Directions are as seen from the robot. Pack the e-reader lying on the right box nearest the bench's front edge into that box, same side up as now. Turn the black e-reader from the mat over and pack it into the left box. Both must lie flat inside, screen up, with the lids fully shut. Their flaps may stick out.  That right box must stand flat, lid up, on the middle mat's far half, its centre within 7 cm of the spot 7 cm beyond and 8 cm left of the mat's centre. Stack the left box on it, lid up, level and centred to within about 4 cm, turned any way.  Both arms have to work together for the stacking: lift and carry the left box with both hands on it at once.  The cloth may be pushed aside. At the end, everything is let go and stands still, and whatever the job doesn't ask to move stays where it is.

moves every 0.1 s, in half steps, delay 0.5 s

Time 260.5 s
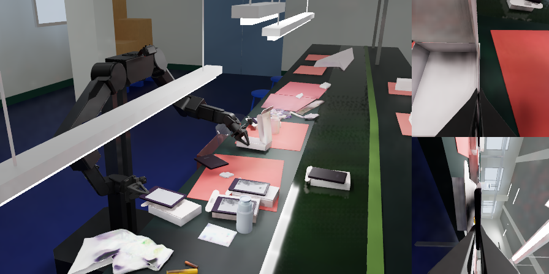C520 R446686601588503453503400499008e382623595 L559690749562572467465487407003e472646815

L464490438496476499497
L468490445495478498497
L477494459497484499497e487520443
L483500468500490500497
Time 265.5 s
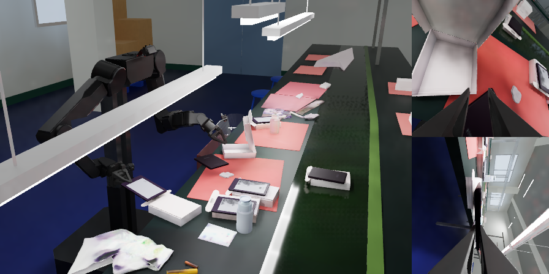C520 R425681618580518442515402491008e368620597 L526679727573564475506458409033e445667792

R507522502e482516517 L440510523464492500500
R509510495 L435514520464494500500
R511510494 L433520521465494502500
R518504492 L438534523465494504500e406466505
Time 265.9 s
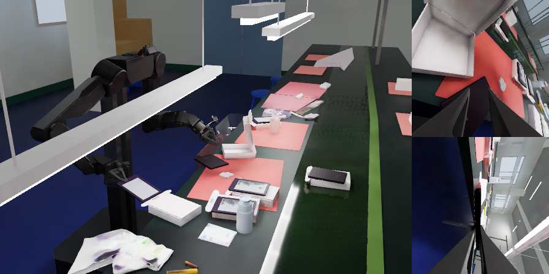C520 R420683621579524444521403487008e362619599 L515680726574553459504435424033e425668794

R527500486 L441544520465494504500e422468501
R526488489 L450572521467492509500
R520478491e498486494 L456588519470496510500
R513466495e492476490 L472596518471496508500
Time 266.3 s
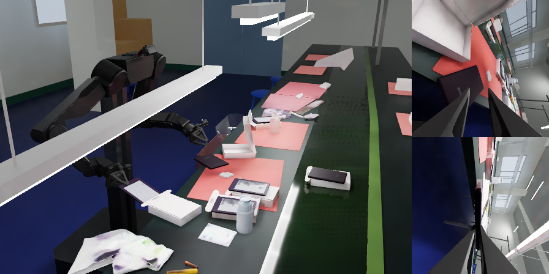C520 R421686621579526444521403486008e360621601 L502678727576536445501415447033e404664798

R505456502 L478602516469496509500
R501458508 L488598515478496510500
R504456507 L496584508484496510500
R508450506 L501550504489496506500
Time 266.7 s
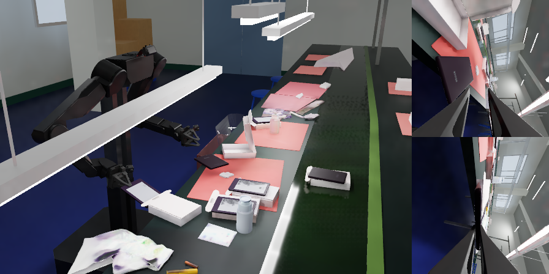C520 R425686618578526444522403486008e362620600 L492680728577515438498403474033e392658799

R510448505 L496538499498498507500
R515442501 L494522500
R518440498e499454485 L494516500
R520440495e501452485 L496514499
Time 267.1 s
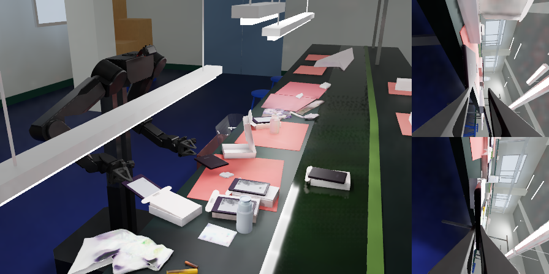C520 R426679617578526443522403486008e362615597 L489692730578501437498400496033e393659799

R520442495 L496516499
R527444493 L496512499
R532442489 L498506501
R537444485
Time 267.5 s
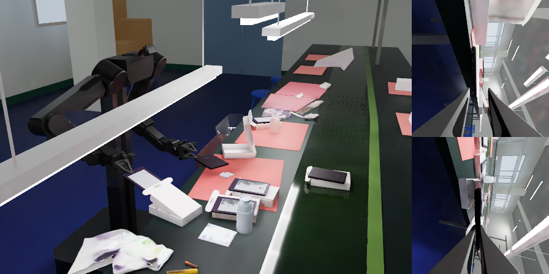C520 R428669616578525443522403487008e363607593 L489696730578500437499400498033e395661798

R543442483
R545448482
R544450481
R545454478
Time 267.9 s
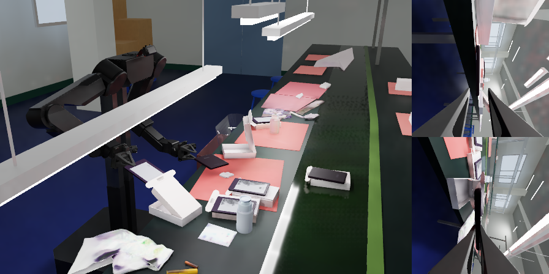C520 R432660613578527443523404486008e366598590 L489698730578501438501400499033e395661797

R547456477
R548462475
R550464474
R548468473
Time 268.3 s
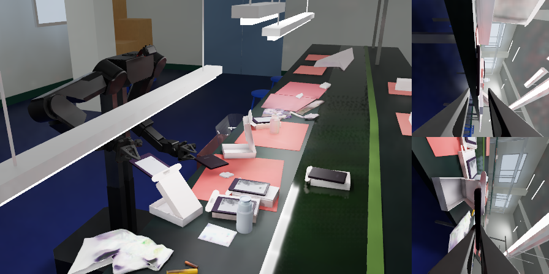C520 R438651608577527443523404485008e370589587 L489698730578501438501400499033e395661797

R546472474
R525486485
R507494496
R475518515
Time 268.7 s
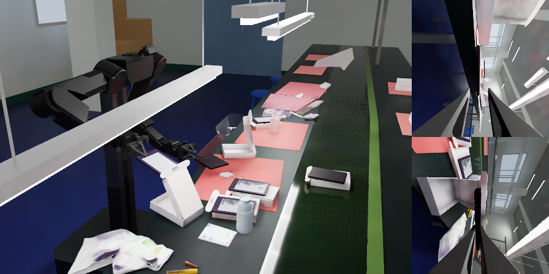C520 R447645602578528443523404485008e373582586 L489698730578501438501400499033e395661797

R454532533
R457544530505500509493
R469560526509502507493
R476560521
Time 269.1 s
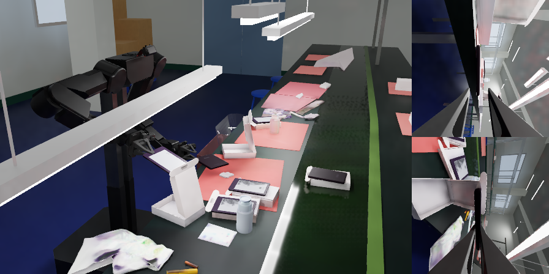C520 R453641599578527444522404484008e373580586 L489698730578501438501400499033e395661797

R485582512505502502493
R493594498504502507493
R499570492501504504493e471568521
R506554492e476560521
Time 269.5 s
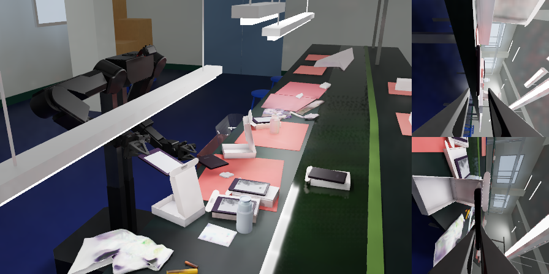C520 R448644602579525444521403486008e372583586 L489698730578501438501400499033e395661797

R507548491502506499493
R506552492503506501493
R511540494
R508524497
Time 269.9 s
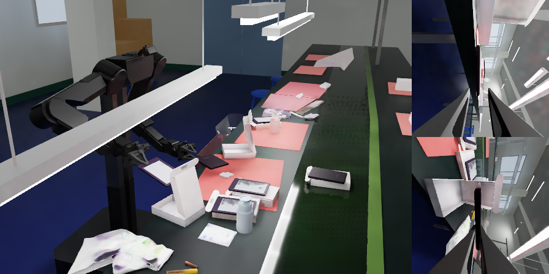C520 R447657604579527445523404485008e368595589 L489698730578501438501400499033e395661797

R504524499
R505524502
R505526502
R505524502503500501493
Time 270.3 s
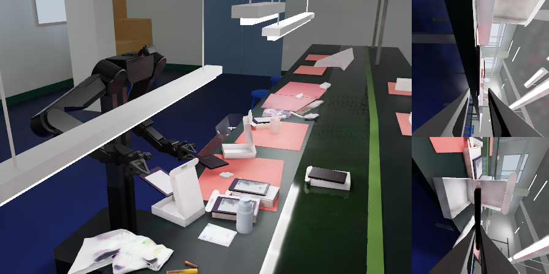C520 R448666603578528444523404484008e365604592 L489698730578501438501400499033e395661797

R505524502
R503524503
R502524506
R501520508
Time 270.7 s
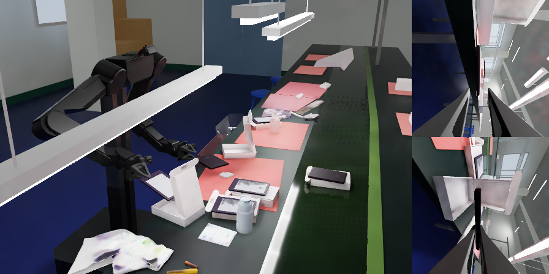C520 R449669601578527443522404484008e365607593 L489698730578501438501400499033e395661797

R503512508
R503510508
R503510508
R501510508
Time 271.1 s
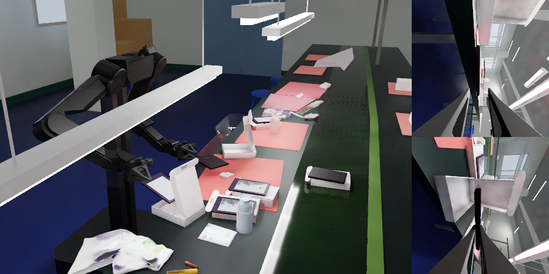C520 R449671600578527443523404485008e365609594 L489698730578501438501400499033e395661797

R501510508
R500508506
R501504502
hold
hold
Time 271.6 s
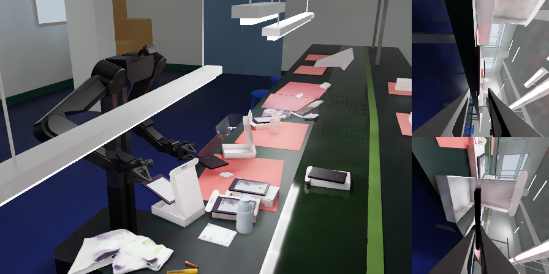C520 R450672600578527443523404485008e365610594 L489698730578501438501400499033e395661797

hold
hold
hold
hold
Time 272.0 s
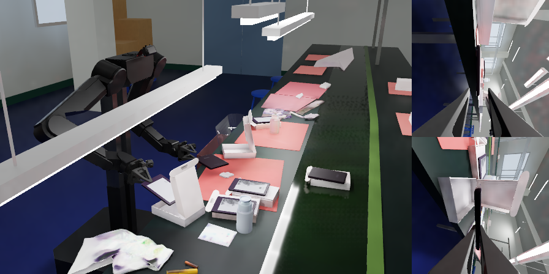C520 R450673601578528443523404484008e365611594 L489698730578501438501400499033e395661797

R502506499 L505500496
R504510499 L509500495
R507518496 L521498487
R510524492 L531498479499502498500
R511528490 L534496476
R509530489 L531498474
R507528489 L521500476
R506526492 L516500478
R507524491 L509500484500502500486
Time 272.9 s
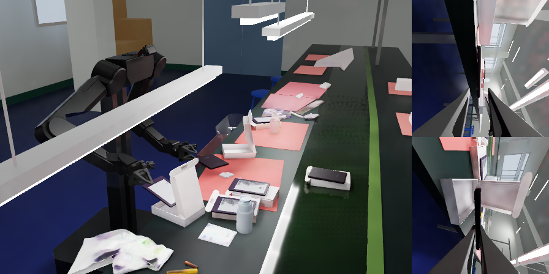C520 R451675601578528444523404484008e365614595 L490698729578501438501400499033e396662796

R506524492 L504500488500502500486
R506524487 L501500491502502499480
R511520488498500501493 L499500492502502499488
R514514485 L499496492500502500488
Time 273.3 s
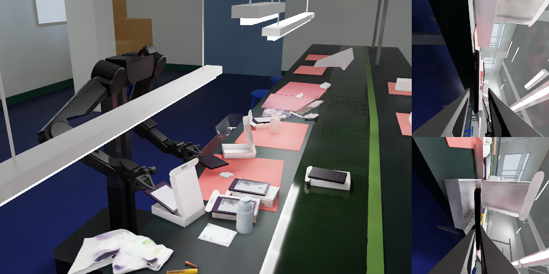C520 R453681600578528444523404483008e366618597 L496697726578500438501400500033e400664793

R516510484 L501490491500502500492
R518508483 L502474493501502497492
R518506485 L501460496505502496492
R518504485 L499432496513502487492
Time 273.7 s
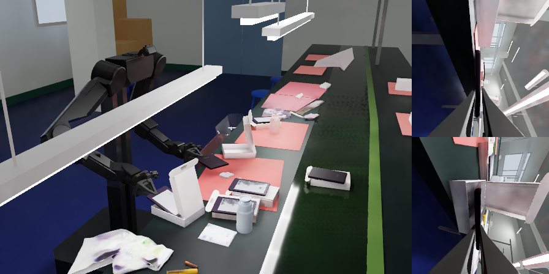C520 R455685598578528444523404483008e367622599 L497698725578501438501400500010e401664793

R518502483 L497408499516502478492
R513500487 L498418501506500481492
R511500488 L503418503510500480492
R513502487 L501416504522502478492e491490522
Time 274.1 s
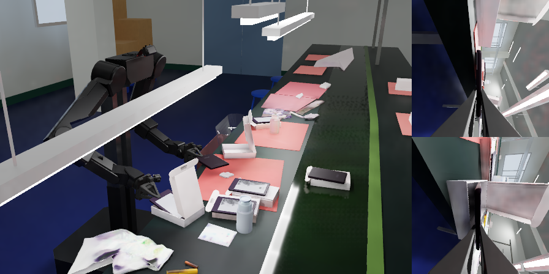C520 R458688596578528444523404484008e368624599 L497697724578503437502400498008e401664793

R513502487 L499414504516502478492
R509502489 L501416502516502473492
R507502491 L500430500524502471492
R506502492 L499438503526502470492
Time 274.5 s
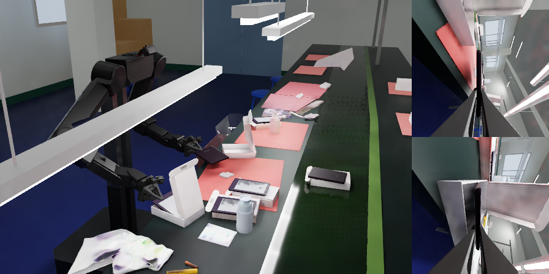C520 R461688593578528444523404484008e370625599 L497688723578504437495401487008e398663794

R504500492 L498450505526502470492
R501500496497500499507 L497462503526502470492
R501500496 L496470501526502472492
R499502496501502504514 L496474501548504454492
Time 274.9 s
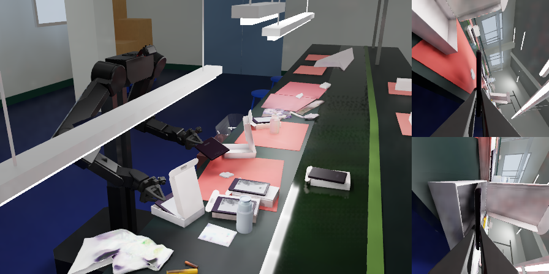C520 R464688592578528444523404484008e371626599 L498677723578504437482406471008e397662796

R500498494502502506506 L496476501573504435492
R503492497508500512507 L499476503574504432492
R501498497516498522500 L498472501572504433492
R502490499517496524508 L497472499573506435492
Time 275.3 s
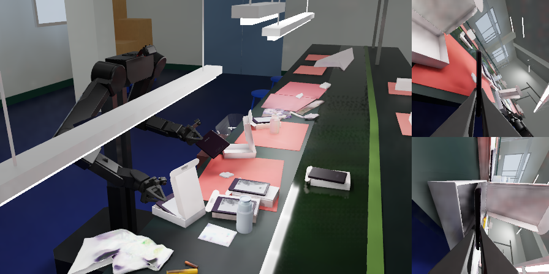C520 R464689591578527444522404484008e372626599 L498673724578503438465420452008e398661799

R502490499517498526506 L497472499569506436492
R502490499512498521506 L499470498547504452492
R500490500507498514500 L502472499529502469492
R502492499508498512500 L507470502528502471492
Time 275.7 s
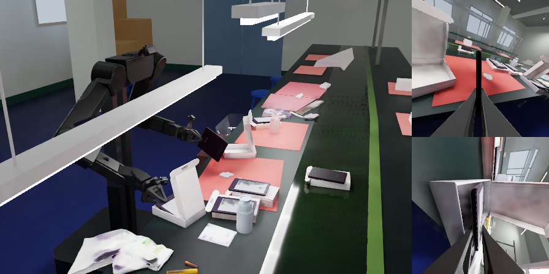C520 R465690591575536445528407478017e372624598 L497673724578504438440479423008e400660803

R503490501509496514500 L511470507527502474492
R500490500512498517505 L517468513529498475492
R498486501513498519505 L522468520531496479492
R494480506509496514500 L526466527530494481492
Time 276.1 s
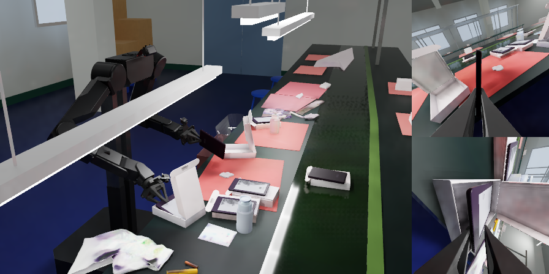C520 R465690590567554450544416468025e374617594 L497673724578506437440537429008e403660807

R491474510505496509500 L533464533532492483492
R485468512 L538464536533490484492
R485462512 L541466539533488484492
R481466517501498504500 L545470539533486484492
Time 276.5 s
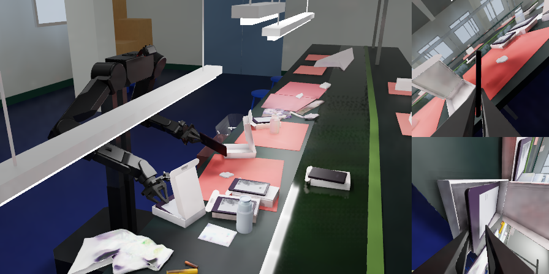C520 R465691591560567456553425460028e376614592 L498674727579511440447561441008e405659809

R476476521505498509500 L547474537533488484492
R483480523512498517500 L548476534533488484492
R484484522517498526500 L550478536535488484492
R501476516517496524500 L548480530533490484492
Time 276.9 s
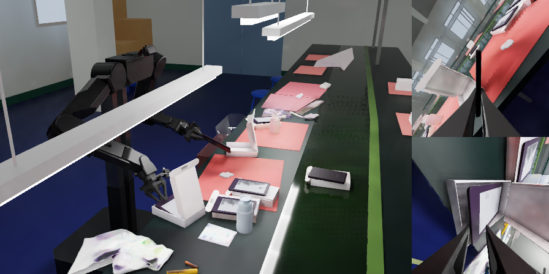C520 R463688592556572459558430458030e376609590 L503674732583521448454577457008e409658812

R506474511516498522500 L543482527529490486492
R504480501509498514500 L529488517518494492492
R505490496510500516500 L521492512515496495492
R497502499515502525500e515516501 L522496514519496493492
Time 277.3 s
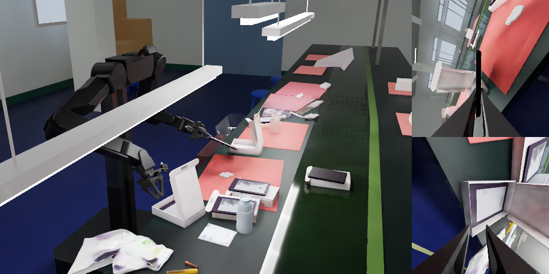C520 R458686597547581465565441452030e375604589 L510675738588528462461589476008e414659814

R509498490507502514500 L520492510513496494492
R511506496512502515500 L513490506506498494492
R506510498517500524500 L507490502504500494492
R513510487512504517500 L505492502
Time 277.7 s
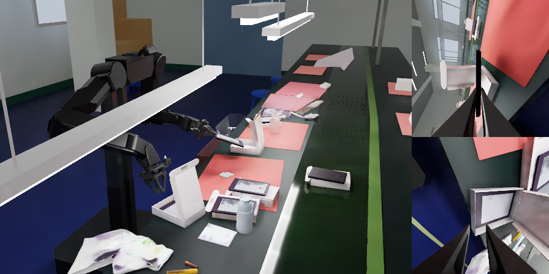C520 R458683601534591477574459447030e378603588 L517673743592529473468594490008e420660814

R507518491512502517500 L506490504
R497522497515500525500 L506488504
R504516494510502516500 L505488502
R504512492505502509500 L505488502
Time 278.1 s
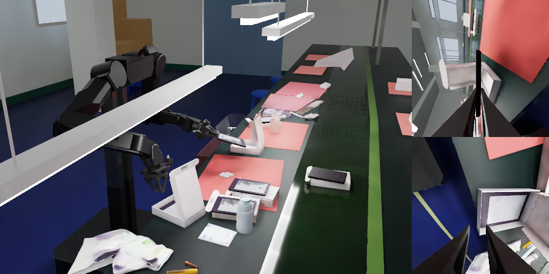C520 R458683601520597486579476444030e382605588 L519674744593529477470595497008e422660813

R492510496503500509500 L504492501
R497508499502500506500 L503496501
R498506505
R493506504
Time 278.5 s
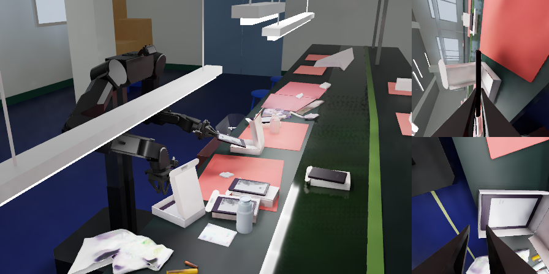C520 R461685601507600496581491442030e388609588 L519674745593529478470595498008e423660814

R495506504
R495506504
R495504504
R497504503
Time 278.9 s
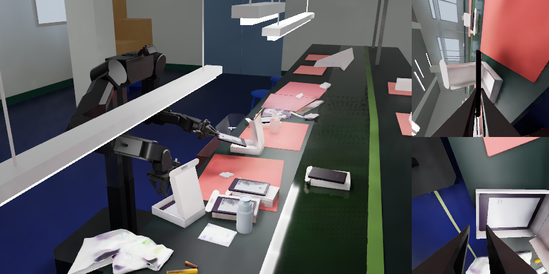C520 R461686599504600497581495441030e390610588 L520674745593528478471596498008e423660814

hold
hold
R498506501 L503498509500504500492
R498512501 L508498518500508500492
R499522498 L517498543500514500492
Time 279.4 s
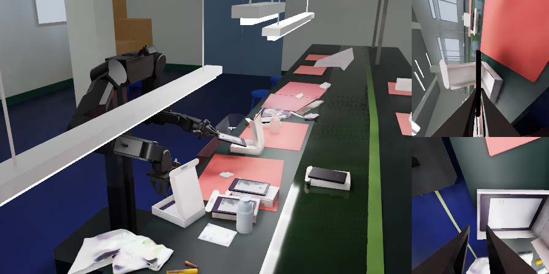C520 R461686600503600498581496441030e390610588 L520674745593528478471596498008e423659815

R497532497 L524498564502518499492
R492538496501504502500 L531502583506520500492
R490538497 L527512584507522502492
R492526494 L516514558507510502492
R494518496 L516514554505506502492
R495516498 L517510549499516503492
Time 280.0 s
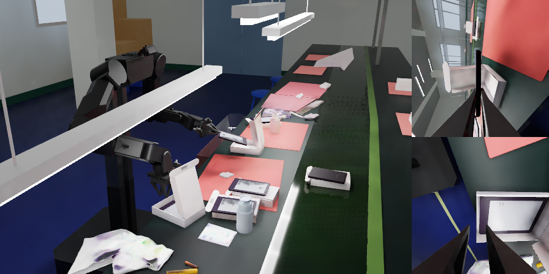C520 R462688600504600499581496442030e391611589 L522671747591525467473596499008e426655821

R493514498 L527514560503510503492
R493510498 L534520562507500502492
R493506498499500503480 L521522535
R495506498499500503480 L513522521
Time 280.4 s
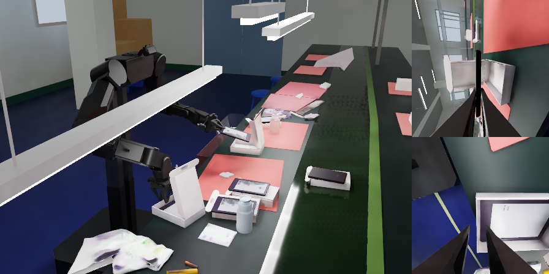C520 R461693600504600499580497440030e392614589 L527670759586525455475597506008e431645834

R496502499498500501482 L509522514
R496498499498500501493 L503526509
R492484503 L498536505
R491474505 L498540501
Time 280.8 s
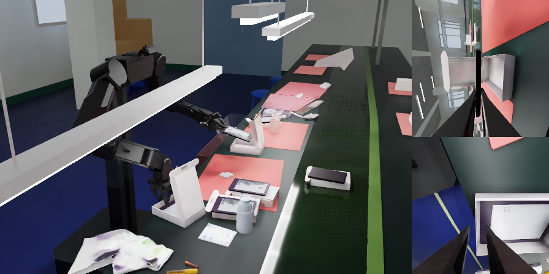C520 R461694600504600499580497440024e392614590 L531672767582526448475596509008e433640838

R495460527 L499540496
R498446537 L503534497
R504452556499492496499 L508528497
R511466568501488496499 L509526495
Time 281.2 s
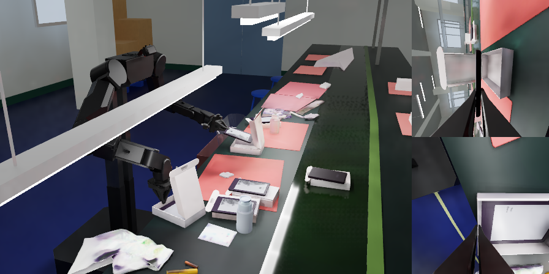C520 R461695600503600499580497440002e392614590 L533675769582525449476597510008e433640838

R513476563501490497499 L507522496
R520484569503488497499 L506520494
R529488577502486495499 L508520493
R532486574502488495499 L510518492
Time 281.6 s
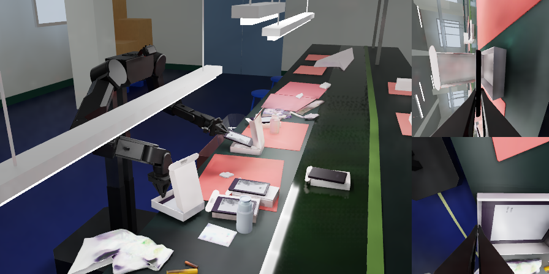C520 R460689605501600498579498439002e391613589 L533680769582526449475596509008e434643836

R536482572502488493499e542510505 L511516494
R536482572502486493499e548504505 L511516494496498501492
R531480565500486494499 L510514492
R531484572502488495499 L511516490
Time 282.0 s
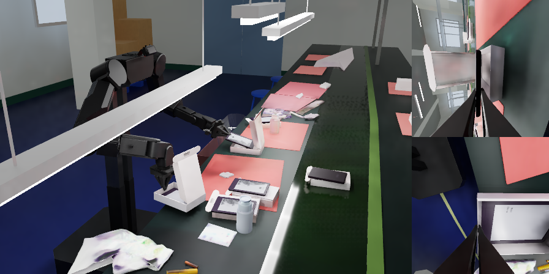C520 R461688616500600497583499444002e394616590 L536683769582526449475596510008e435644834

R531486576502486495499 L512514492
R530484570502488495499e556498508 L513510494
R531482572502486493499e563490506 L512510492
R531478565498484494499 L511512490
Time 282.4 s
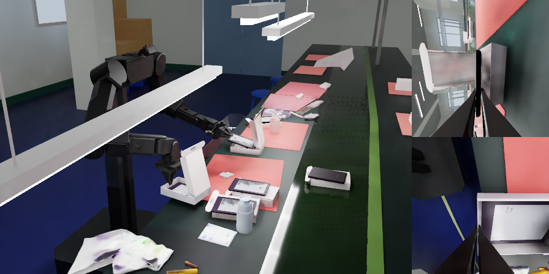C520 R466688629500600497586498449002e401620592 L539684768583525450476597509008e437646832

R530484568502488495499 L511512490
R534486573504486494499 L512512492
R539484565501486496499e574488519 L512514492
R540484554501488496499e577474514 L509512490
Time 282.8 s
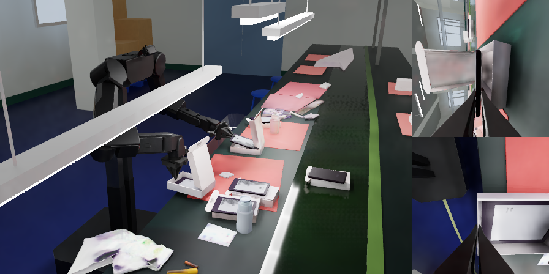C520 R470688643500600498589499454002e410625596 L542685768583525450476597508008e440647830

R554484539498484494499 L506512492499500503505
R562492532499486498499 L502510493
R558494528499490498499e574470523 L502512493
R568490525501490496499e579456521 L500510494499500504514
